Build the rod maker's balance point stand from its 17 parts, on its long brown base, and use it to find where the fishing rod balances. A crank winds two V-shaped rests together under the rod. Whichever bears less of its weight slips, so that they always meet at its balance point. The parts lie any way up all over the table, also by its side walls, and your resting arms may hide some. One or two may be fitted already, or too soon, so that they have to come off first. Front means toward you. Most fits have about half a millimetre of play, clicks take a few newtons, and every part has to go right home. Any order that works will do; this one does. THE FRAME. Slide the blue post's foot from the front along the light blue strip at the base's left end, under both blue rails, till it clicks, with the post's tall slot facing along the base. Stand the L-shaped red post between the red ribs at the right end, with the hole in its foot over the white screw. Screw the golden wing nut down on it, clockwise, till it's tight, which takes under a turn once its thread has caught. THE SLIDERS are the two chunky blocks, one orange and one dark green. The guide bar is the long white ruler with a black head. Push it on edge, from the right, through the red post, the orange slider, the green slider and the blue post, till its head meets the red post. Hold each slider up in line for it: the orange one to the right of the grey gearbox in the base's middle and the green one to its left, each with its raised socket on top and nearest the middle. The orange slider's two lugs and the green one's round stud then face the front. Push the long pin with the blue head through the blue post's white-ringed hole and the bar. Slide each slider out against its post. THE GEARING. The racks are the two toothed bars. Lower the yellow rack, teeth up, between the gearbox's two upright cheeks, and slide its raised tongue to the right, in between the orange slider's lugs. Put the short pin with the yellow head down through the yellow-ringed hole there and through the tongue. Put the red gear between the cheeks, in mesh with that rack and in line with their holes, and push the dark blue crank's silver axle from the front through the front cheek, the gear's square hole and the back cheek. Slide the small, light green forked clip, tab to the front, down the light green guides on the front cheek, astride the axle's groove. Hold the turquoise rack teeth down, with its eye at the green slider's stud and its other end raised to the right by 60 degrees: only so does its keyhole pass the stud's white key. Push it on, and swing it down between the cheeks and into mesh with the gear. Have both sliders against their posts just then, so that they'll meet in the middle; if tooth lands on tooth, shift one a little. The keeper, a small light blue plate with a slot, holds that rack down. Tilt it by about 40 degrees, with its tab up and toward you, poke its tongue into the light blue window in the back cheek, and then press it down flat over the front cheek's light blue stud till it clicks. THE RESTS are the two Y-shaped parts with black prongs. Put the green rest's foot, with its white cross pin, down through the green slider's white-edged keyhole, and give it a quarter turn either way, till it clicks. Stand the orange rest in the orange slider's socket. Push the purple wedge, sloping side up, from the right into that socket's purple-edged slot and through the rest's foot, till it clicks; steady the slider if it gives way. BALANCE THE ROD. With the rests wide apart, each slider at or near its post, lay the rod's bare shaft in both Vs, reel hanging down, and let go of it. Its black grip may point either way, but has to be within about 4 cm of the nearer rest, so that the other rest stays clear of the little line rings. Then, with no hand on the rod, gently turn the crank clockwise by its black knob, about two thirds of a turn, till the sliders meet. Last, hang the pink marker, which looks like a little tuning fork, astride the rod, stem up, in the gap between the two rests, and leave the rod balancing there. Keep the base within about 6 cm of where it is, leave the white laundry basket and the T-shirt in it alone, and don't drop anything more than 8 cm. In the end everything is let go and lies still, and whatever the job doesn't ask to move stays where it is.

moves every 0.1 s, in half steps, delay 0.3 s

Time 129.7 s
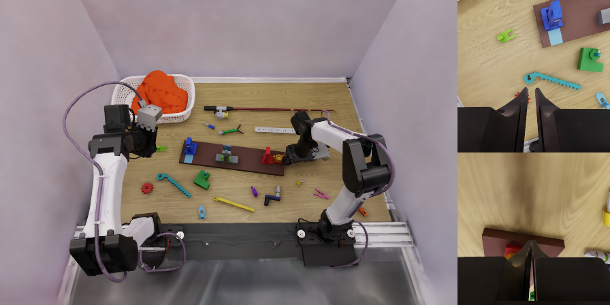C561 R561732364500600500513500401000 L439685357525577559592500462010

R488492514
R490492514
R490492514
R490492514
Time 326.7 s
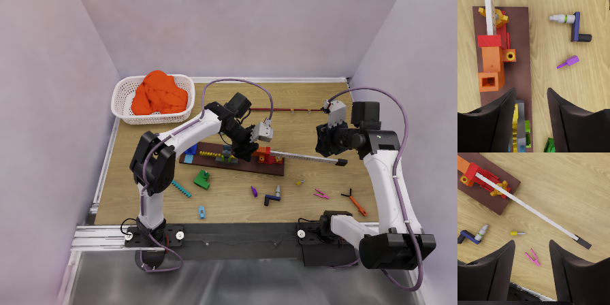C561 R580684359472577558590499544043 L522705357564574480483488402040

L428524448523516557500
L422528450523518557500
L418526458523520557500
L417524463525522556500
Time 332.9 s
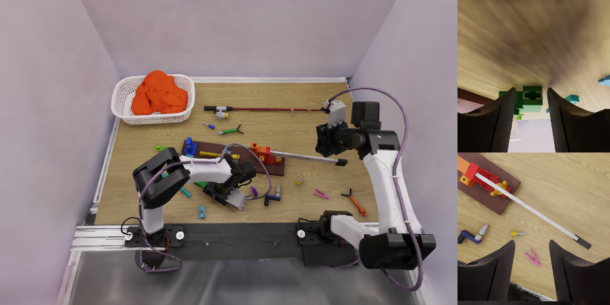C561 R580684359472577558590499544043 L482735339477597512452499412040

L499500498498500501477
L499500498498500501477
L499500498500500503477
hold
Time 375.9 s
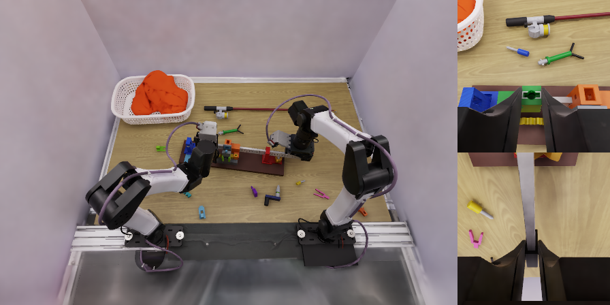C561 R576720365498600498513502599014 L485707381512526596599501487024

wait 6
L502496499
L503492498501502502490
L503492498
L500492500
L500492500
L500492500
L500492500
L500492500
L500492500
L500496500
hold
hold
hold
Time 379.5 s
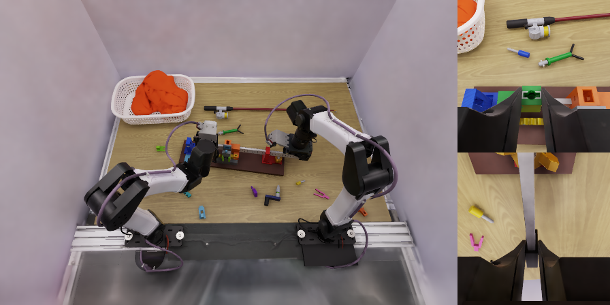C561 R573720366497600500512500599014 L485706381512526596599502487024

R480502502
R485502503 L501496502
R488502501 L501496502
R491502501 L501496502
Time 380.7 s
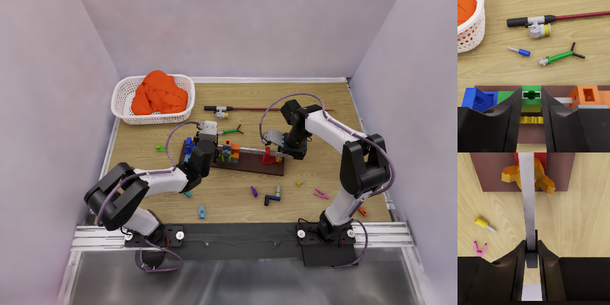C561 R568720367494600500512501599014 L485707380512527596599502487024

R506502498 L501496502
R507502500 L501496502
R499500498 L498498501
R490500500499500498500 L495498503502500496490
R483500500 L492500503
R478500501 L491500501
R477498502 L488502501504502495490
R475498503501500502500 L486504500
R481498501 L487504499
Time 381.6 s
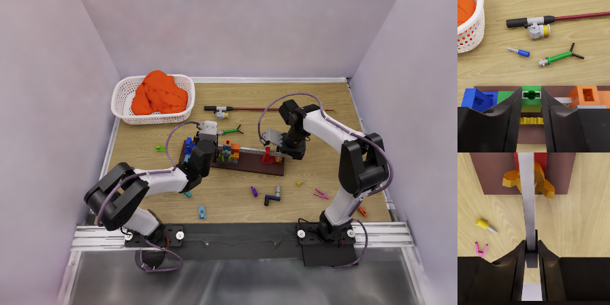C561 R567720367495600499513501599014 L485707381512526596599502487024

R481498504 L492504496
R478498503 L495502496
R476498505 L497502495
R473500504 L498502494
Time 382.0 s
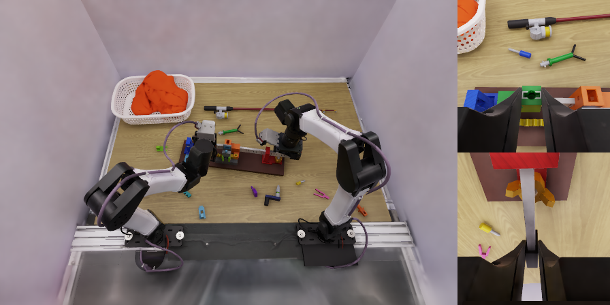C561 R564720367496600499514501599014 L484707381512526596599501487024

R471500504 L501500494
R473500504499498506500 L502498496
R475500503500498507500 L503498498
R475500503501498509500 L503498498
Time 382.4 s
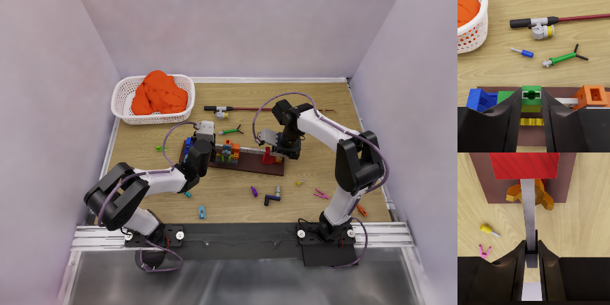C561 R563720367498600500513501599014 L482707381512525596599501488024

R476500505501498509500 L503498498
R476500505501498509500
R478500503501498509500
R480500502501500509500 L504498499
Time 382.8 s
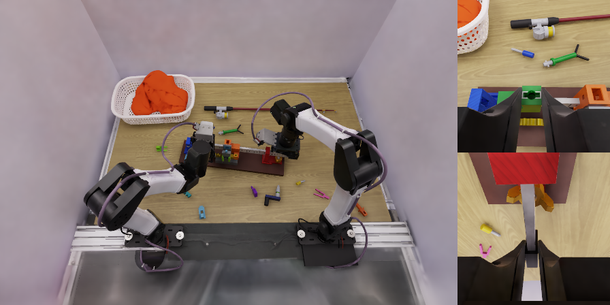C561 R563719367499600499513501599014 L482707381512525596599501487024

R481500504501500509500 L504498499
R482500503501498509500 L506498498
R482500503501498509500 L506500498
R482500503501498509500 L506500498
R484500502501498509500 L506500498
R485500503500500507500 L506500498
R485500503500500507500 L506500498
R485500503500500507500 L506500498
R487500502500500507500 L506500498
R487500502500500507500 L504500499
R487500502500500507500 L504500499
R490500503500500507500 L506500498
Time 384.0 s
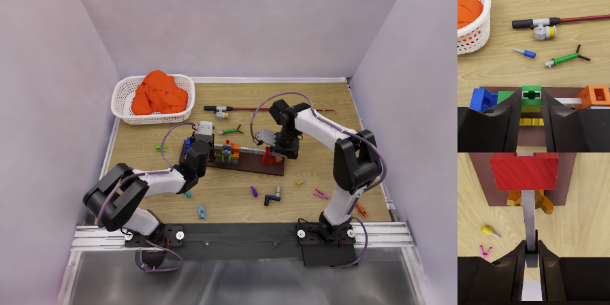C561 R562720367499600499513501599014 L481707381511525596599501488024

R490500503499500506500 L504500499
R490500503 L504500499
R491500501 L504500499
R491500501 L504498499
R491500501 L504500499
R491500501 L504500499
R491500501 L504500499
R491500501 L504498499
R491500501 L504500499
R491500501 L504498499
R485500503 L498498501
R480500502500500503500 L494500502
R473500504 L487500502
R467500506 L482498503
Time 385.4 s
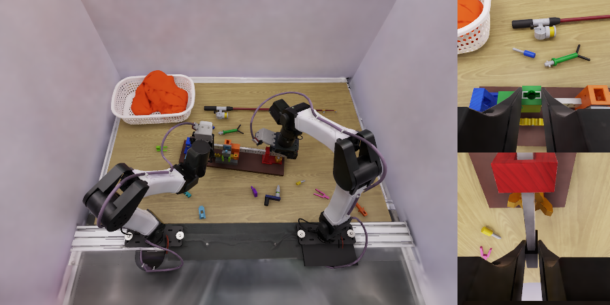C561 R562720367498600499513501599014 L481707381511525596599501488024

R466500504 L482498503
R466500504 L483498504
R473502504 L491498504
R473502504 L492498503
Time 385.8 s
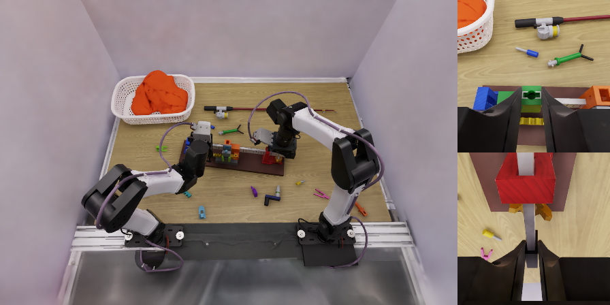C561 R559719368498600499513501599014 L479707381510525596599501489024

R473500504 L492498503
R471500504 L492498503500506500490
R469502505 L497498502500506500490
R469500505 L501498502500506500490
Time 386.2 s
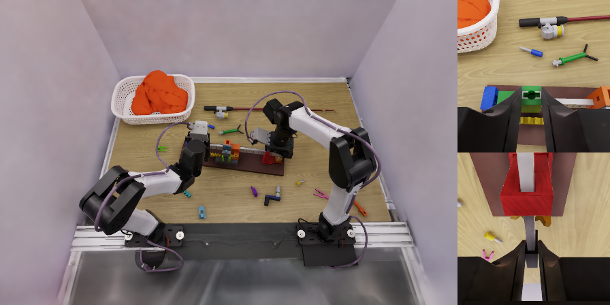C561 R557719368498600498513502599014 L477707382510525596599501490024

R471500504 L504498502
R472500505 L504498502
R473500504 L503498500
R473500504 L504498502
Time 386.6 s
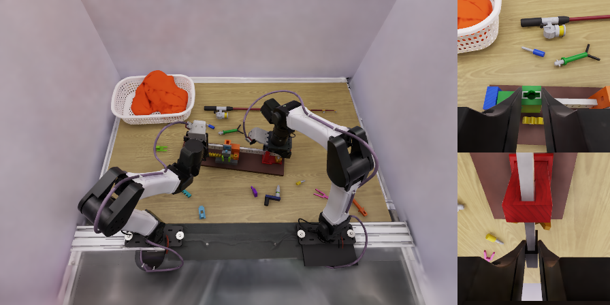C561 R555720368499600498513503599014 L476707382510526596599501489024

R473500504 L504498502
R476500505 L504498502
R476500505 L504498502
R476500505 L504498502
R476500505 L504498502
R476500505 L504498502
R476500505 L504498502
R476500505 L504498502
R476500505 L504498502
R478500503 L504498502
R478500503 L504498502
R478500503 L504498502
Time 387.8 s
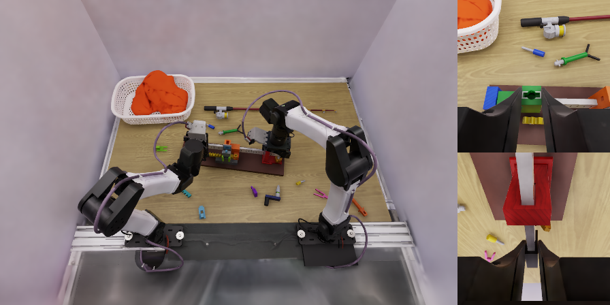C561 R555720368499600498513503599014 L476707382510526596599500489024

R478500503 L504498502
R478500503 L504498502
R483500504503500505508 L501496502502506499508
R491500504 L498496501
R492502503503500505500 L497494502
R512500499 L482500503502498506500
R535500497501502487500 L473508504501494512500
R538500498500502486500 L473508504501492512500
R539500497500502486500 L473510504501492512500
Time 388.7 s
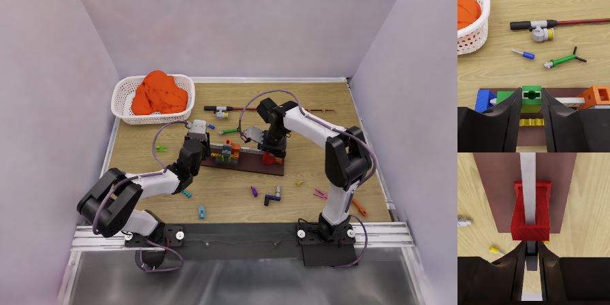C561 R549720369491600499513502599014 L479706381517524596599495484024

R539500497500502486500 L472508505501492512500
R537500496500502486500 L473508504501492512500
R537500496500502486500 L473510504501494512500
R537500496500502486500 L478508503500494510500
R534500496501502487500 L480508502498494511500
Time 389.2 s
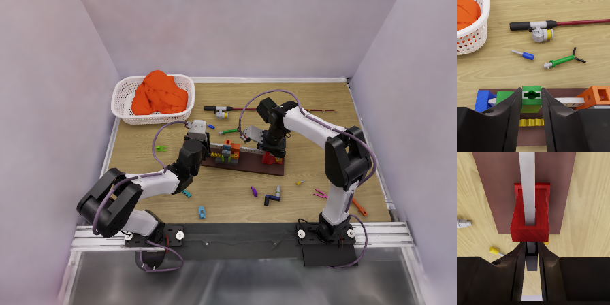C561 R549720369490600499513502599014 L479706381517524596599494484024

R533500494499500488500 L480508502498494511500
R530500494499500488500 L481510504497494510500
R530500494498500487500 L482510503499494508500
R530500494496500488500 L484508502497494507500
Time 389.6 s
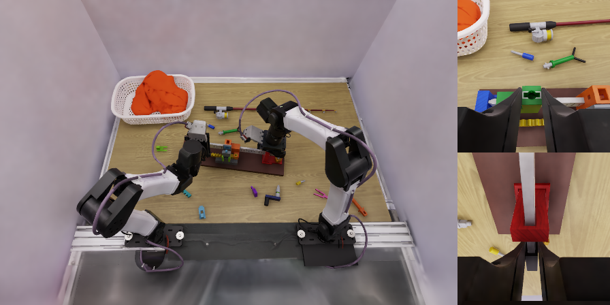C561 R549720369490600500513501599014 L479705381518523596598496483024

R528500495496500488500 L484508502497492507500
R527500496499500488500 L484508502498492504500
R522500497499500491500 L488508501497494502500
R506500498 L497504500
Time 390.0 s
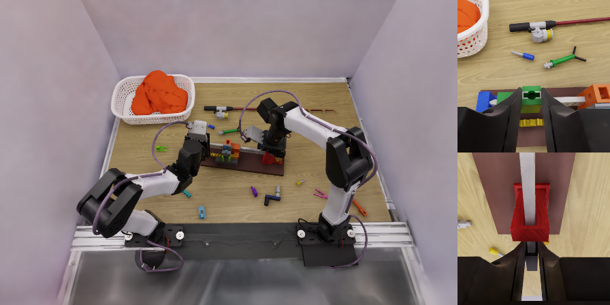C561 R549720369491600500513501599014 L479706381517523596598498483024

R494500499 L505504497
R493500500 L505504497
R490500500 L506502498
R490500500 L508502497
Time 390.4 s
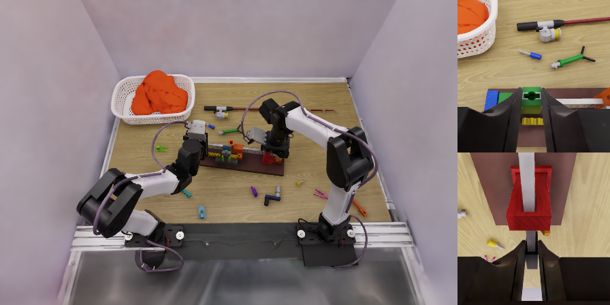C561 R553720368496600499513501599014 L476706382513524596599500486024

R490500500 L508500497
R490500500 L508502497
R490500500 L506502498
R490500500 L506500498
R490500500 L506500498
R486500500 L506500498
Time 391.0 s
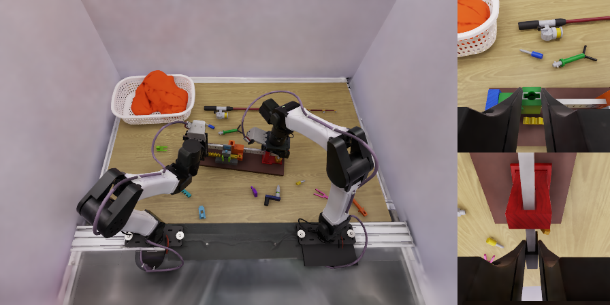C561 R554720368497600499513501599014 L476706382513524596599500486024

R480500502501500504500
R476500505502498506500
R474500509502500506500
R470500509502500506500
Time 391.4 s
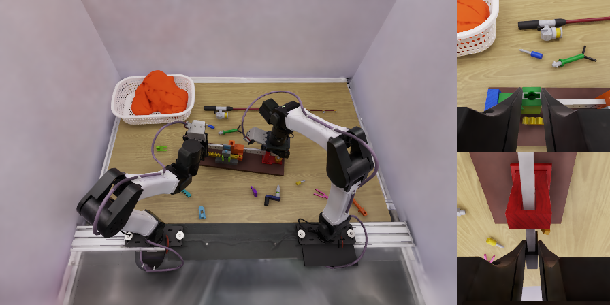C561 R554720368497600499513501599014 L476706382513524596599499487024

R463500509502500506500
R458500510503500508500
R455500510503502508500 L501496502
R458500510503502508500 L502494503
R458500510504502509500 L502494503
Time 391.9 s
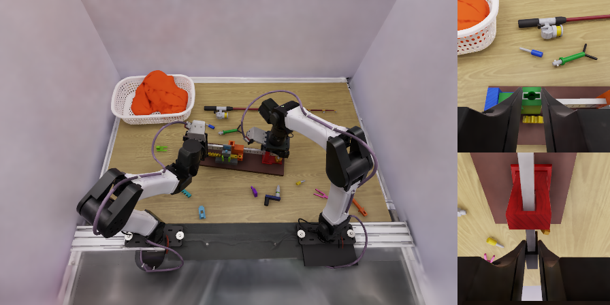C561 R553719369498600499512502599014 L476707381513525596599500487024

R460500509504502509500 L504494502
R463500509504500509500 L504494502
R463500509504500509500 L504494502
R463500509504500509500 L502494503
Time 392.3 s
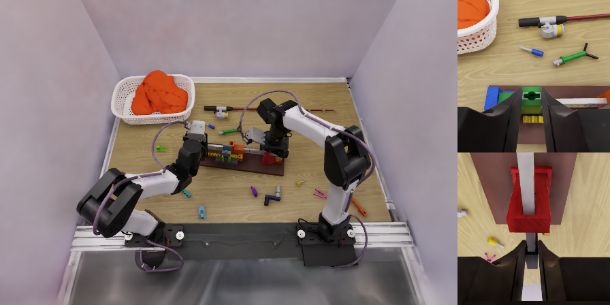C561 R553719369498600498513502599014 L476707381513526596599500487024

R465500510504500509500 L502494503
R471500508504500509500 L504494502
R483502507503502508500 L503494500
R490502507502502506500 L501496502
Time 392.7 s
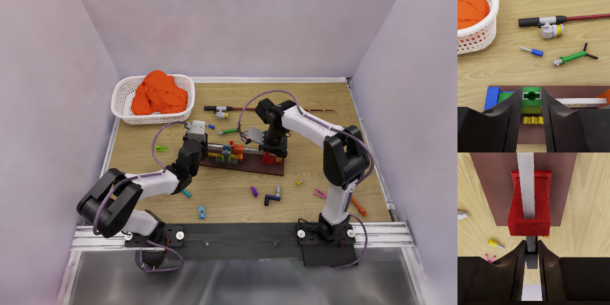C561 R550719369498600499512501599014 L476707381513526596599500486024

R490502507502500506500 L500496503
R490502507502500506500 L501496502
R490502507502500506500 L501496502
R490502507502500506500 L501496502
R492502506502500506500 L500496503
R492502506502500506500 L501496502
R492502506502500506500 L501496502
R492500506502500506500 L501496502
R492502506 L501496502
R495502503 L501492504
R500502503 L500488507
L500488507
L502488506
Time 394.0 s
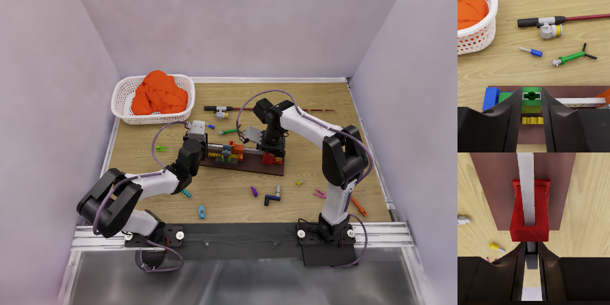C561 R549719369497600499513501599014 L476707381513525596599500486024

L502488506
L502488506
L502488506
L502488506
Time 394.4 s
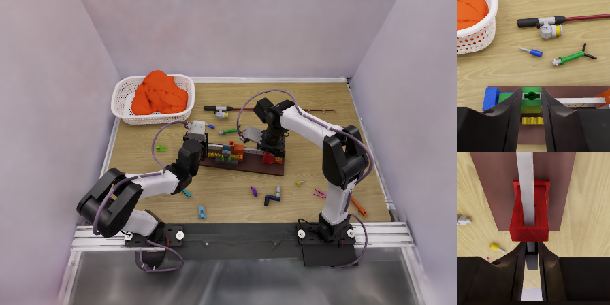C561 R549719369496600499513502599014 L476707381514525596599500486024

L502488506
L502490506
L502490503
R500502503 L502490503
R502502503 L501492502
R502502503 L501492502
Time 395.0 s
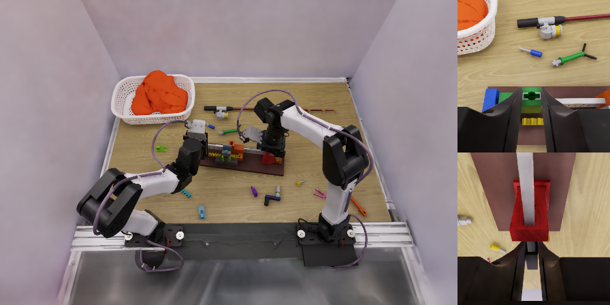C561 R549720369495600499514502599014 L476707382514526596599500486024

R502500503 L500494500
R510498503503500493500 L497506495
R511498502503498493500 L498506497
R511498502503498493500 L498506497
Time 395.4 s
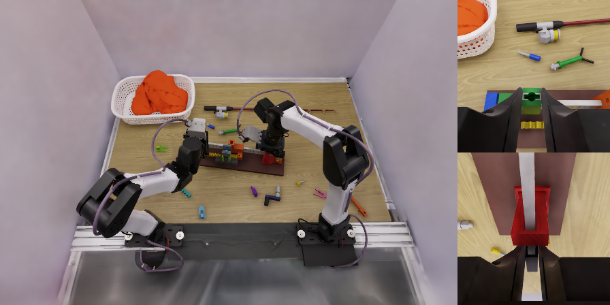C561 R547720369492600499514502599014 L477705383514524596599499486024

R511498502503500493500 L498506497
R511498502503500493500 L498506497
R511498502503500493500 L498506497
R510498503501500494500 L498506497
R503498500 L497508495
R496498501 L497510495
R496498501 L497510495
R491498501 L497510495
R487498502 L497510495
R481498501 L498508497
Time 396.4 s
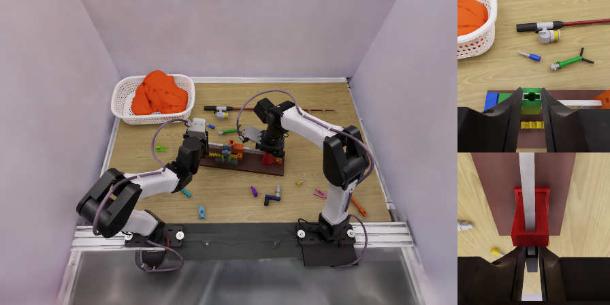C561 R547720369493600500514501599014 L477705383514524596599499486024

R477498502 L498508497
R480498502 L498508497
R480498502 L498508497
R480498502 L498508497
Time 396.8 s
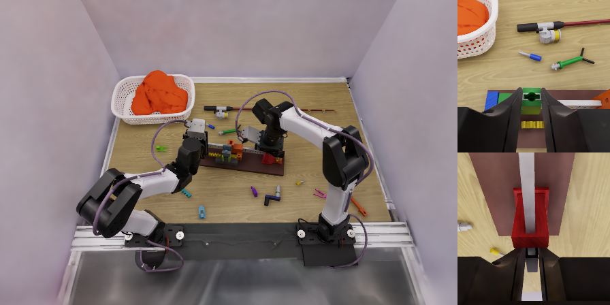C561 R547720369494600501514500599014 L477705383514524596599499486024

R478498503 L499508498
R480498502 L499508498
R480498502 L499506498
R478500503 L499506498
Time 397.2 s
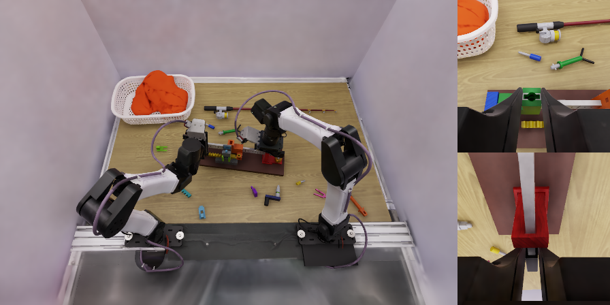C561 R547720369496600500514500599014 L477705382514524596599499486024

R480500502 L499506498
R480500502 L499506498
R480500502500500507500 L499506498
R480500502500500507500 L499506498
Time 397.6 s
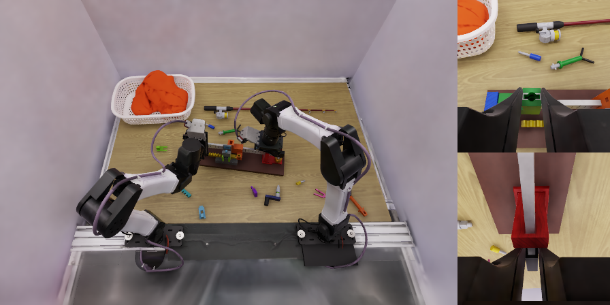C561 R547720369497600500514501599014 L477705382514524596599499486024

R480500502500500507500 L499506498
R478500503500500507500 L499506498
R478500503500500507500 L499506498
R478500503500500507500 L499506498
R480500502500500507490 L499502498498500501518
R480500502500500507490 L500500500500500500518
R480500502500500507490 L500500500500500500514
R478500503500500507490
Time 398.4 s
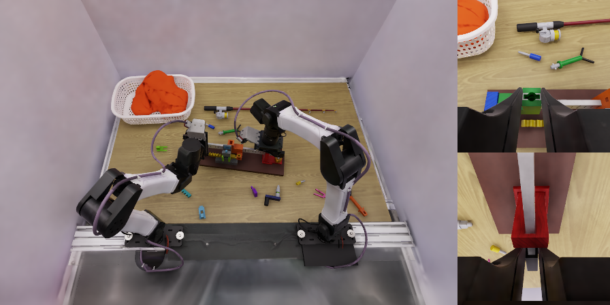C561 R547720369497600500514501599014 L477705382514524596599499486025

R475500503500498507490 L499506498
R471500504500500507490 L498508497
R465500503500500507490 L496504491
R462500502500500507490 L496500483
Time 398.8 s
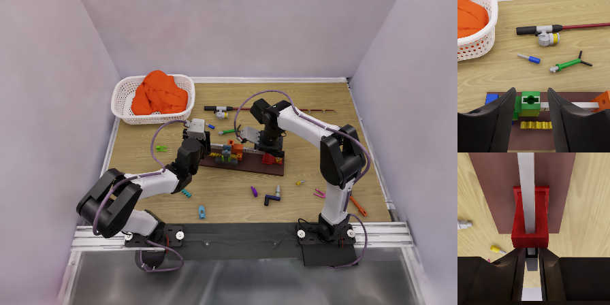C561 R547720369497600500514501599014 L477704383514522597599498486041

R461500503500500507490 L495498479
R461500503500500507490 L493508480493498505500
R461500503501500509490 L492520479490498507500
R461500503503500510490 L491528477489498508500
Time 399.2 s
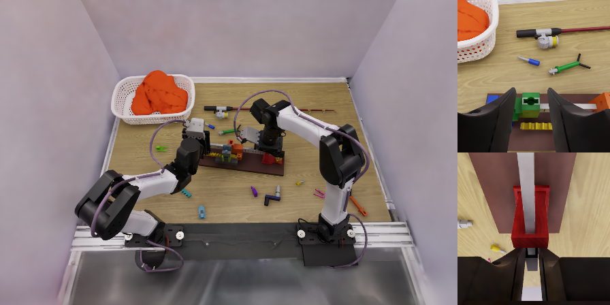C561 R547720369498600499514501599014 L477701382515519597599496486041

R461500503503500510490 L490526475489498508500
R461500503503498510490 L490520475489498508500
R461500503503498510490 L490522483490498507500
R461500503503498510490 L491528487489498508500
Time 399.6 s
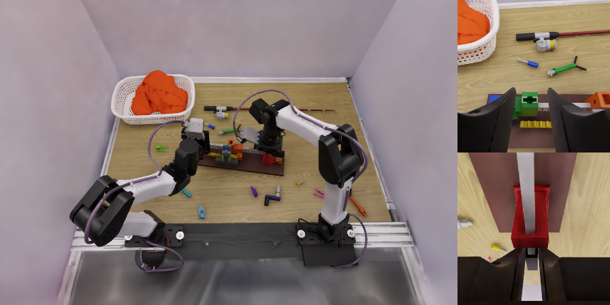C561 R547720369499600499514501599014 L477699380515519597599496485041

R461500503503498510490 L492532489489498508500
R461500503503498510490 L492532489489498508500
R461500503503498510490 L493530490490498507500
R461500503503498510490 L493528490490498507500
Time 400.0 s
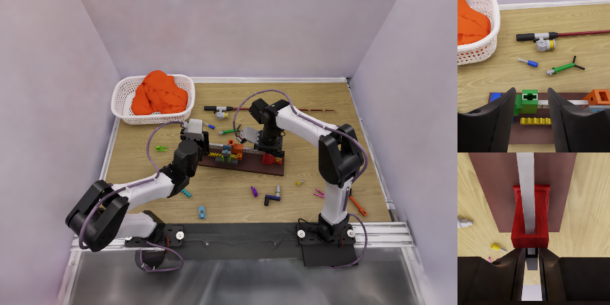C561 R547720369500600499514501599014 L477698379515518597599496485041

R461500503503498510490 L494526492492498506500
R461500503501498512490 L495520493492498503500
R461500503501498512490 L498512497
R461500503501498512490 L499506498
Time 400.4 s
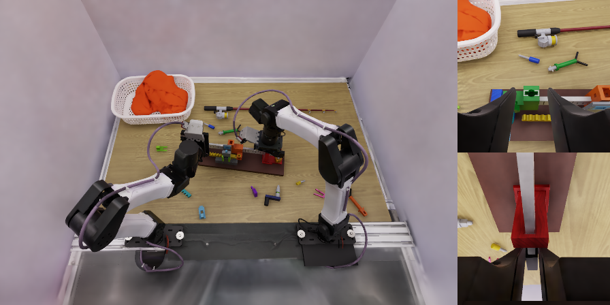C561 R547720369500600499514501599014 L476701379514522597599498486041

R461500503501498512490
R461500503501498512490
R461500503501498512490
R461500503501498512490
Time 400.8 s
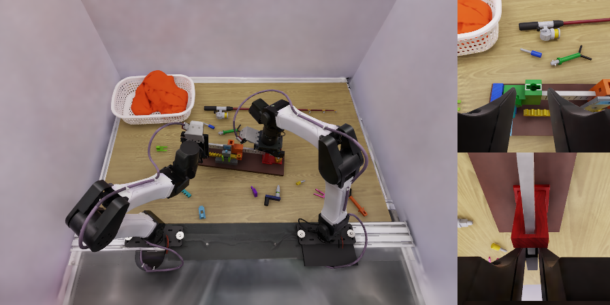C561 R547720369500600499514501599014 L476702378513524596599499486041

R461500503501498512490
R461500503504498512490
R461500503502498513490
R461500503501498512490
R461500503503498510490
R461500503504498512490
R480500502502500506518
R494500499501500502518
R499500498500500500516
R498504494
R499504491
R499504491
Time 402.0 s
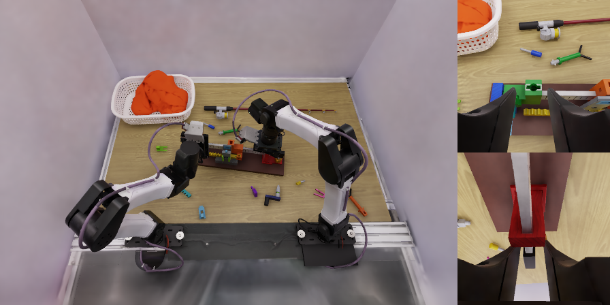C561 R547719370501600501514499599031 L476702378513524596599499487041

R499504491
R499490491
R500476490
R500462490
R504454485493500500500
R510462480490500497500
R519472479491502494500
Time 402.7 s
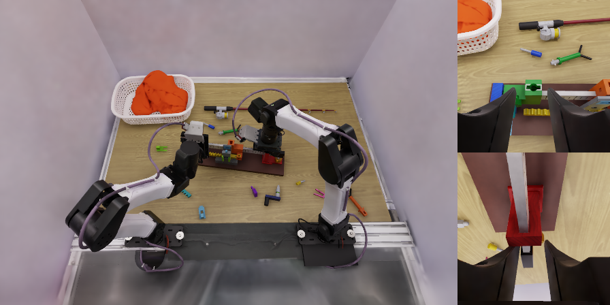C561 R546718371500600502513498599031 L476702378513524596599499487041

R529484472489502491500
R534490468486502488500
R536492467486502488500
R534492468486502488500
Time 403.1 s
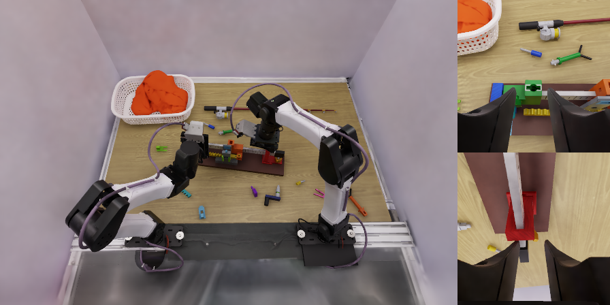C561 R543714373495600505513496599031 L476702378513524596599499487041

R534492468486502488500
R533492467486502488500
R530492469487502489500
R526492474490502493500
R522494482494502495500
R514496488495500496500
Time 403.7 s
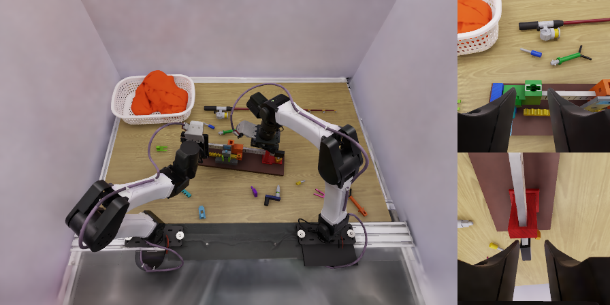C561 R544714371497600502513499599031 L476702378513524596599499487041

R510500493
R508506497
R503506500
R501506502
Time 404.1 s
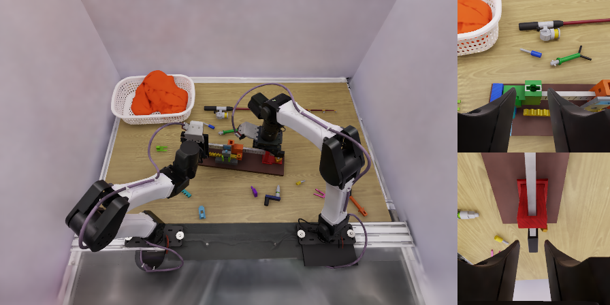C561 R546712369499600499513501599031 L476702378513524596599499487041

R501506502
R501506502
R501506502
R500506500
R500506500
R500506500
